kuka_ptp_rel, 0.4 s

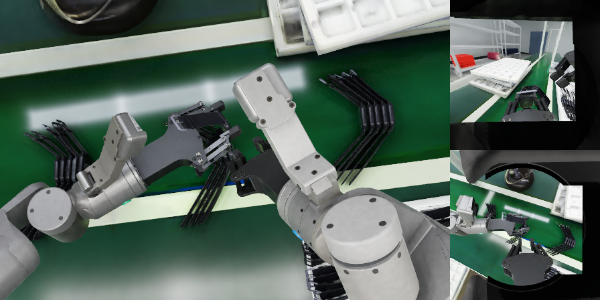R joints 41 34 -50 -120 114 50 -74, 439 -35 239, 55 32 -77, 41 -91 -8, 24. L joints -63 41 105 -77 -82 -28 -25, 501 -7 178, 41 -91 -8, -90 -42 14, 37. Camera 301 -28 847, 23 4 -97, -12 -99 -7

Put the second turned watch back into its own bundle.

R: PTP_REL {A1 3.81, A2 1.08, A3 -5.58, A4 3.03, A5 -2.86, A6 -3.39, A7 5.33}
R: GRIP(23.7)
L: PTP_REL {A1 5.96, A2 0.51, A3 -10.26, A4 0.89, A5 -27.46, A6 24.73, A7 -9.36}
L: GRIP(26.0)
